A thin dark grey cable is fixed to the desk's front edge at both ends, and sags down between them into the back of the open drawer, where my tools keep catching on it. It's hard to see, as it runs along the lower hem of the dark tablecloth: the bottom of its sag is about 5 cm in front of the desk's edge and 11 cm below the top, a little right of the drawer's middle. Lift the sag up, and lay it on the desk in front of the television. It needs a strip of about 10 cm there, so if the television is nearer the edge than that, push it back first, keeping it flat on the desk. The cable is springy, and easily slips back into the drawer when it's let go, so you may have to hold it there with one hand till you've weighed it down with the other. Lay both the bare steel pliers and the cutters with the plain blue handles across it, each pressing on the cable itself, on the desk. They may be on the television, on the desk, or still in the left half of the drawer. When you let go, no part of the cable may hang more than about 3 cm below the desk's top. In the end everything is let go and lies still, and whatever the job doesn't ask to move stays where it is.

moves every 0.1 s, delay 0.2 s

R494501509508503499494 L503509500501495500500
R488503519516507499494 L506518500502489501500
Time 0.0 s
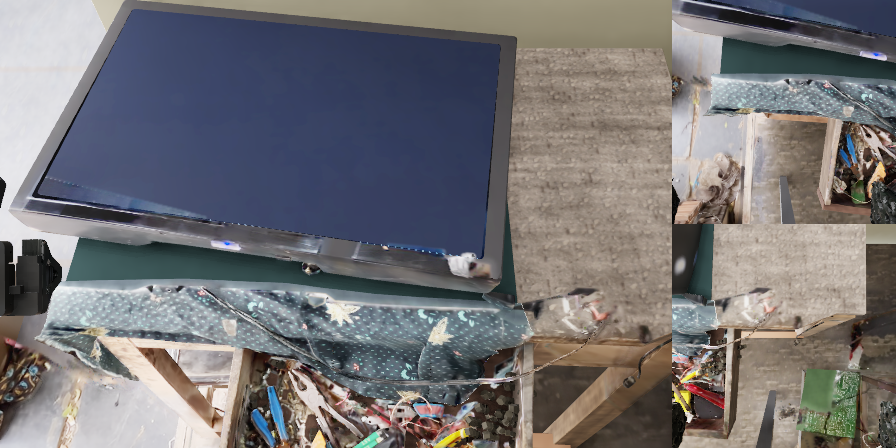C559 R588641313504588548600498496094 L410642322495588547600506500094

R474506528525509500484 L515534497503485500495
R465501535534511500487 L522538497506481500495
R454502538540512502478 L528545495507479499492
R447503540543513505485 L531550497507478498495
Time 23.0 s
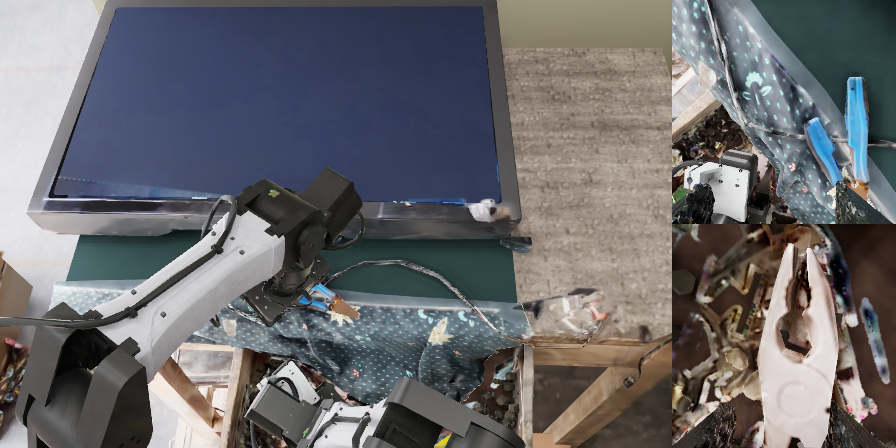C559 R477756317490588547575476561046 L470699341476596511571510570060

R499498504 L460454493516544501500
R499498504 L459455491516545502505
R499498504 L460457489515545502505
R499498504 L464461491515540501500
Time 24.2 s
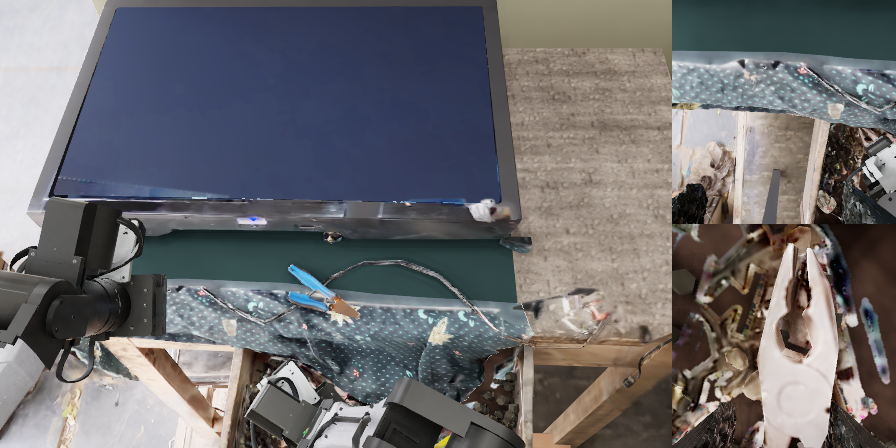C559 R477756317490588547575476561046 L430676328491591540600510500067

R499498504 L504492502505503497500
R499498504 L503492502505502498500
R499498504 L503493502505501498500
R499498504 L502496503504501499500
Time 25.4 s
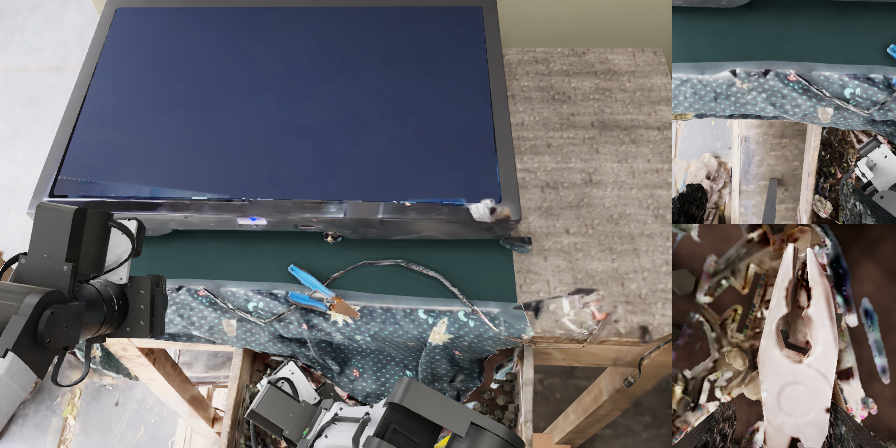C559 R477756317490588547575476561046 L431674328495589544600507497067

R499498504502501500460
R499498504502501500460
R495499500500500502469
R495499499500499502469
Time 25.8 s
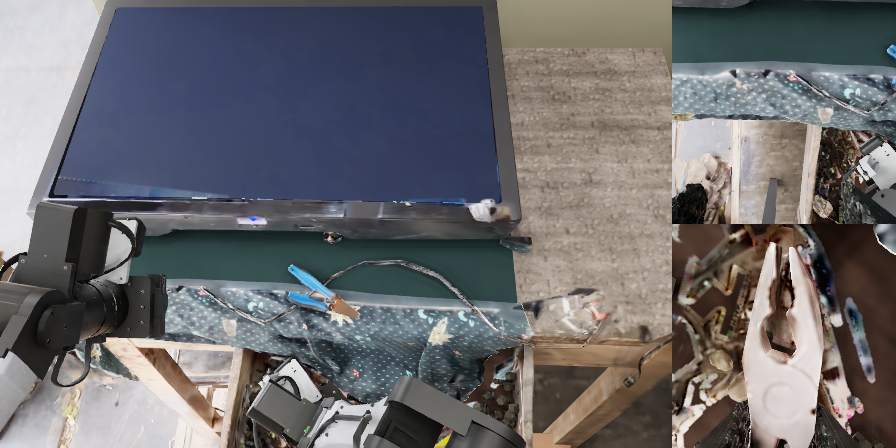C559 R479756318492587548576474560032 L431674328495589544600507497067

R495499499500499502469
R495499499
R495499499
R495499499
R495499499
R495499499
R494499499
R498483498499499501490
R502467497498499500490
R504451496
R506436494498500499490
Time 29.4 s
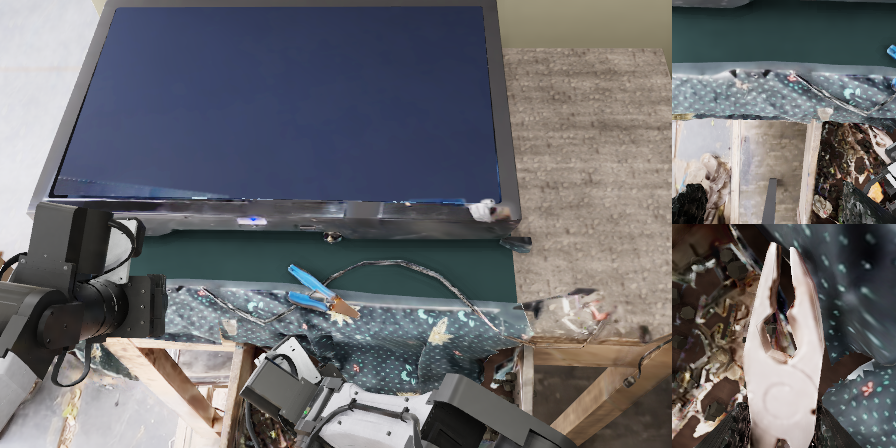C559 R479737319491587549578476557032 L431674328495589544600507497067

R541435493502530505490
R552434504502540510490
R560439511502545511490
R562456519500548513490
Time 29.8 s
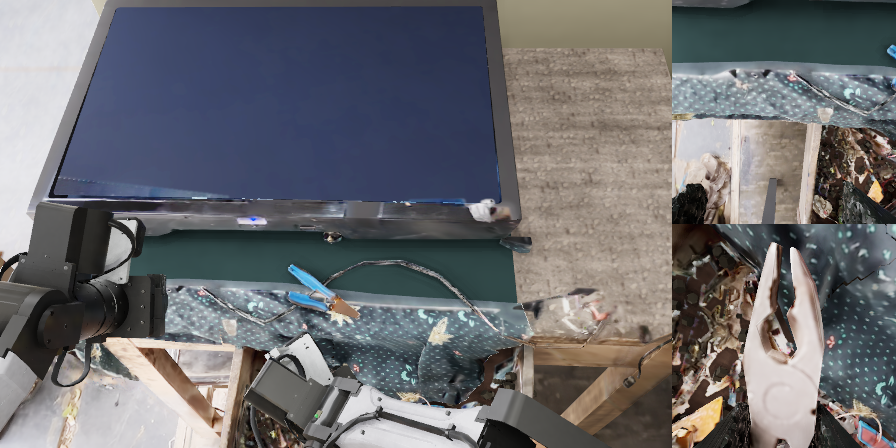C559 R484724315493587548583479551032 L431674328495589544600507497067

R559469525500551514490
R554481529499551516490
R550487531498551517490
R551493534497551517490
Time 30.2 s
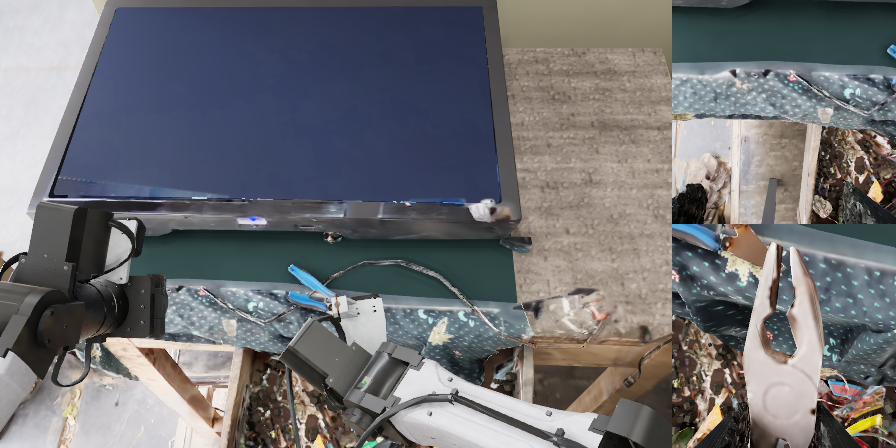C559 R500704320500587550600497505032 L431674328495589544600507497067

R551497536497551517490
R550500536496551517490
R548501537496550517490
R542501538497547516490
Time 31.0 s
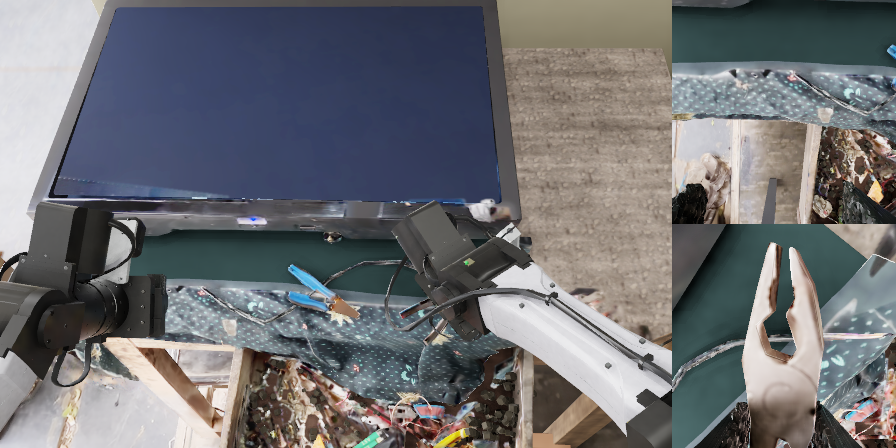C559 R531700341514590541560525424032 L431674328495589544600507497067

R510528523498507501490
R502521517499503500490
R497514515
R497508514
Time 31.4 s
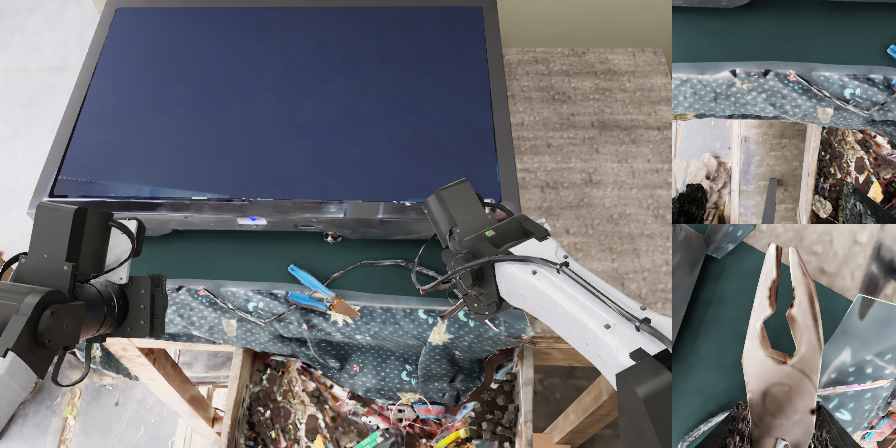C559 R539705348517592534543524413032 L431674328495589544600507497067

R497507513
R498508513
R498508512
R499508509
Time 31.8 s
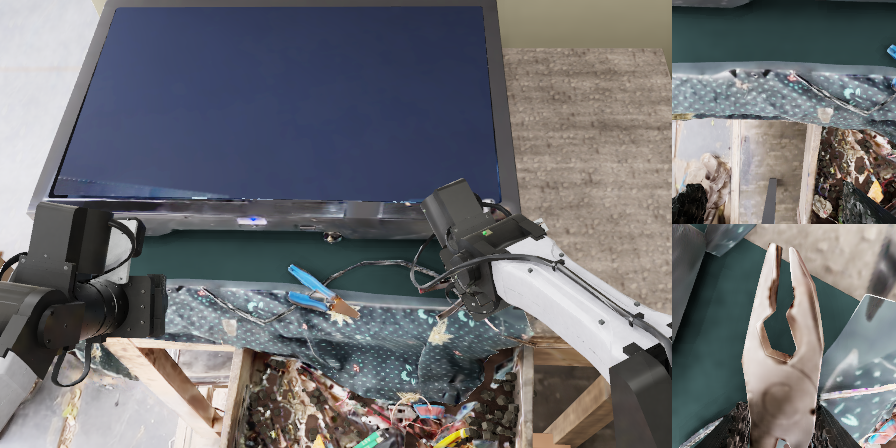C559 R539706349517592535543525413032 L431674328495590544600507497067

R501506505
R502502503
R501500502
hold
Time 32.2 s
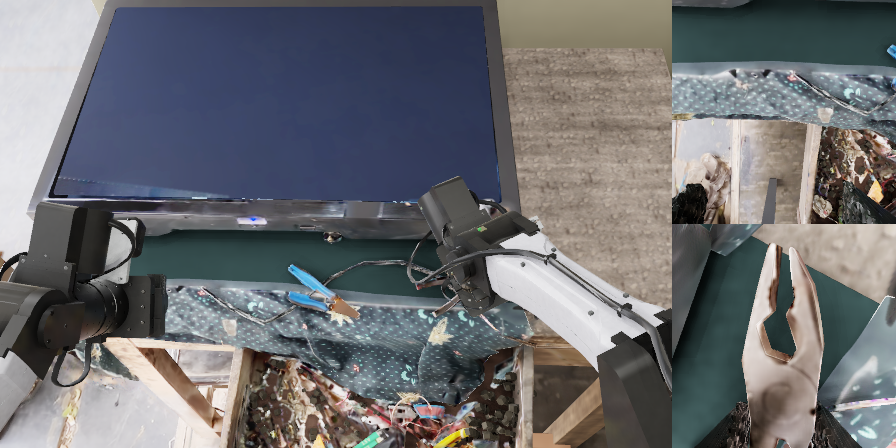C559 R539708351517592535542525413032 L431674328495590544600507497067

hold
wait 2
R501512498
R502524497500500498490
R503527496
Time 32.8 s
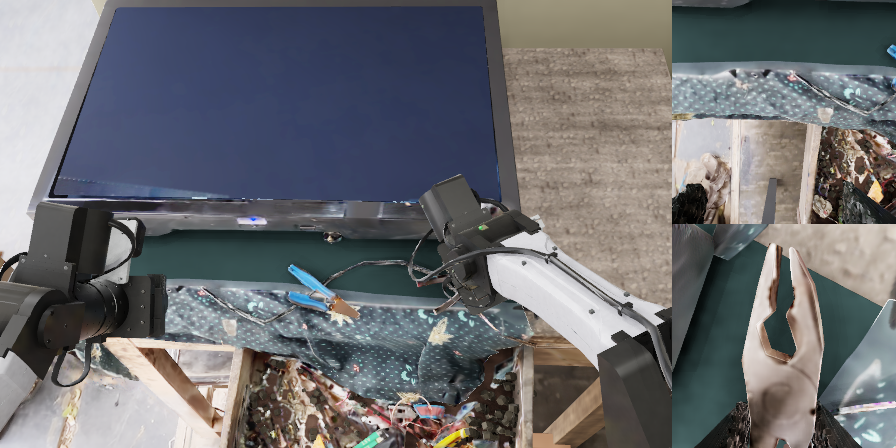C559 R539708352517592535541526413032 L431674328495590544600507497067

R504527492498500497490
R505523491497500497490
R505518491498500497490
R505515490498500497521
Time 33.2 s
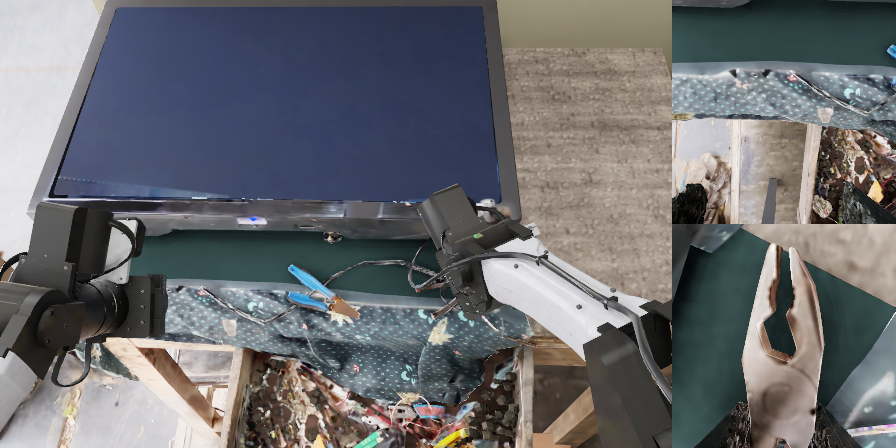C559 R539714352517592535541526413032 L431674328495590544600507497067

R505512489498500497521
R505510491498500497519
R506510490497500497500
R507486487497500496500
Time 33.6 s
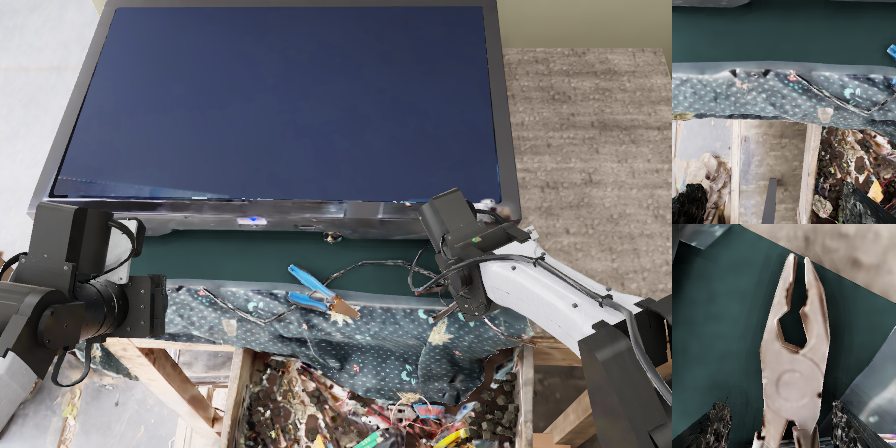C559 R538715353516592536541527413051 L431674328495590544600507497067

R507462484498500496500
R511445479498494495500
R514428478501488494500
R520425470501472490510
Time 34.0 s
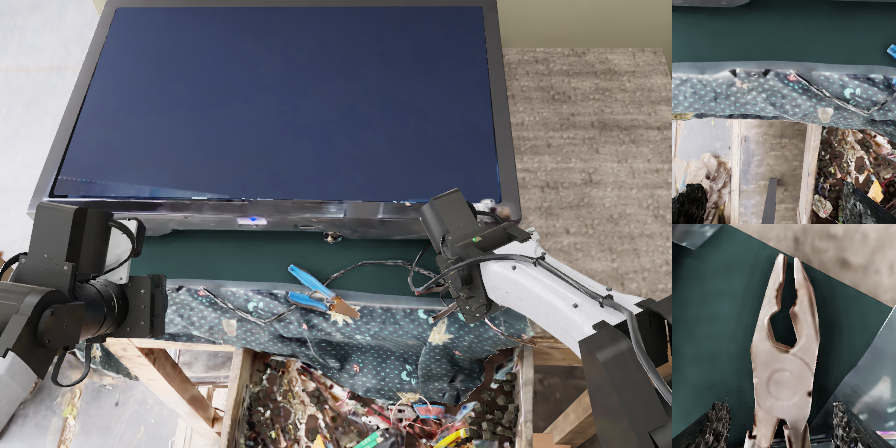C559 R539714351517593533541524412051 L431674328495590544600507497067

R526434460499457485510
R529450454497456483512
R529462454495460484507
R521473467496472488506
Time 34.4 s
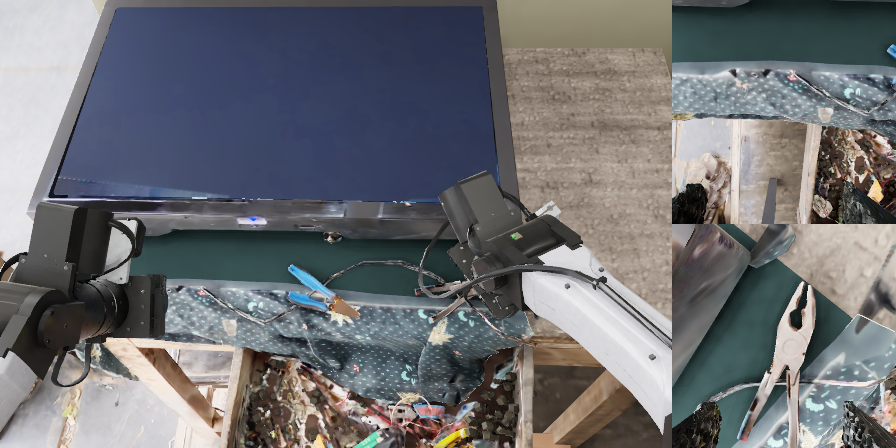C559 R542692345513590542561526425062 L431674328495590544600507497067

R515481476497481492500
R509491482496488495500
R507497484496492497500
R506498486496494498500
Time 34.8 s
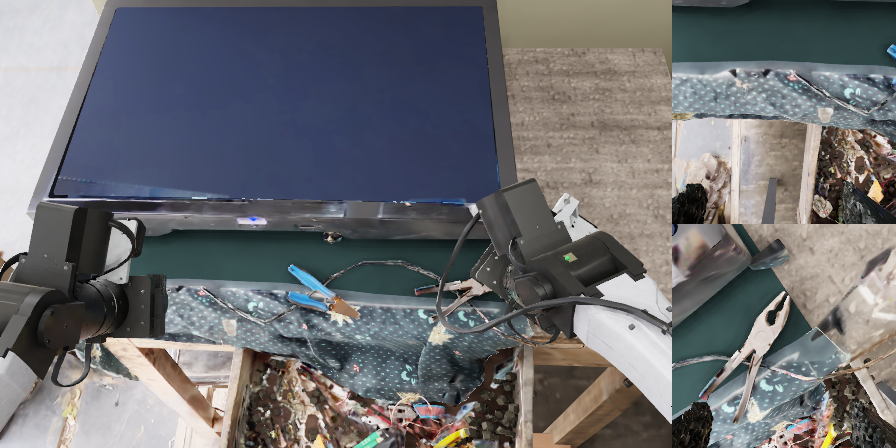C559 R547683338512588545579519442069 L431674328495590544600507497067

R504498487497495499500
R504497487497496499500
R504497488498496499500
R503497490498497499500
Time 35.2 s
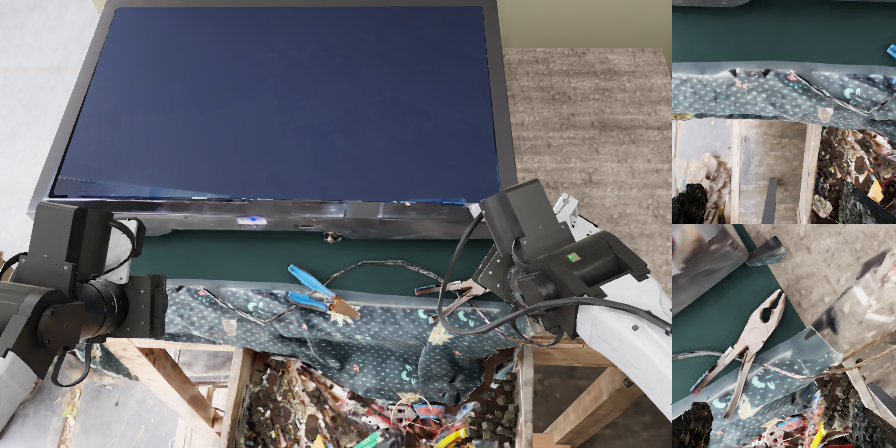C559 R548683337512589544581516444069 L431674328495590544600507497067

R502498494
R501500497
hold
hold
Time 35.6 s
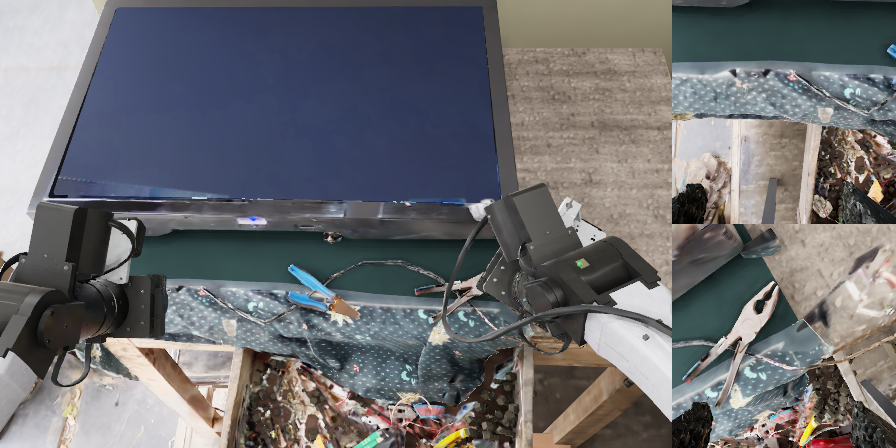C559 R549682334511590543583515446069 L431674328495590544600507497067

hold
hold
hold
hold
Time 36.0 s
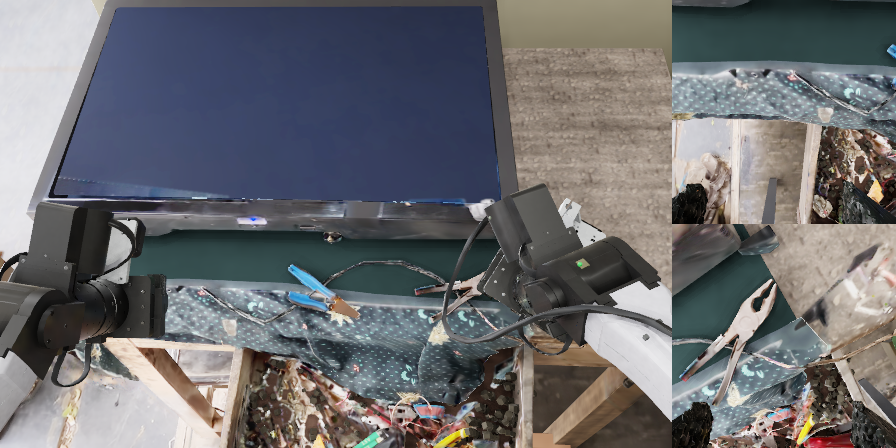C559 R549682334511590542583514447069 L431674328495590544600507497067

hold
hold
hold
hold
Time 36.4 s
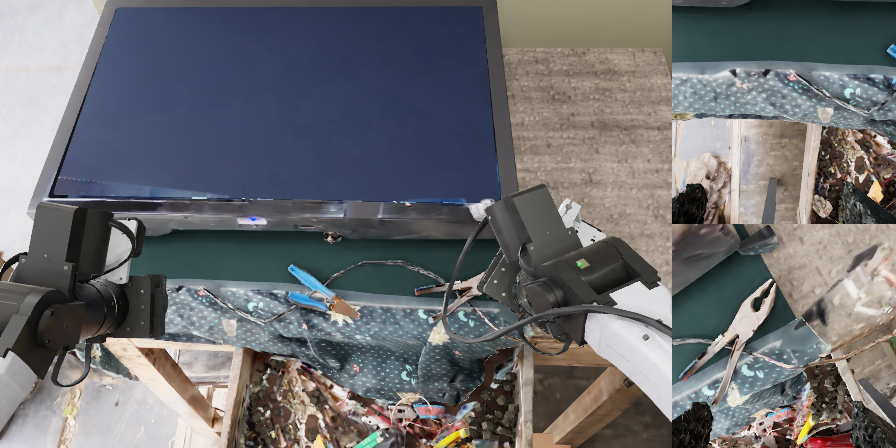C559 R549683334511590542583514447069 L431674328495590544600507497067

hold
hold
hold
hold
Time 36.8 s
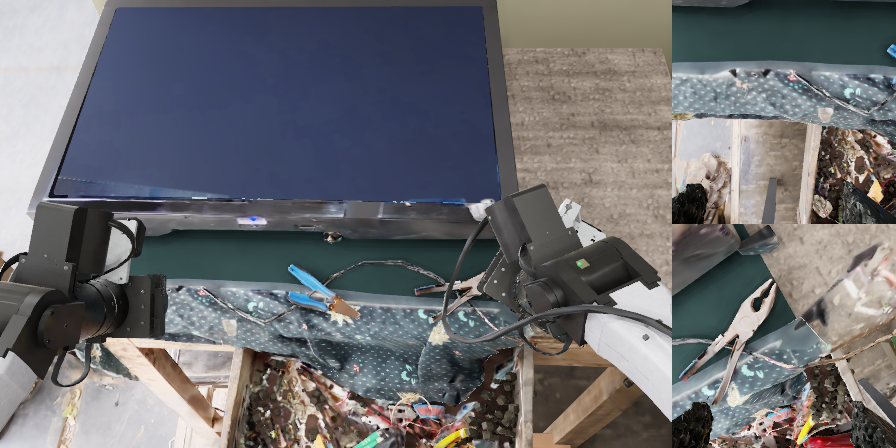C559 R549683334511590542583514447069 L431674328495590544600507497067

done
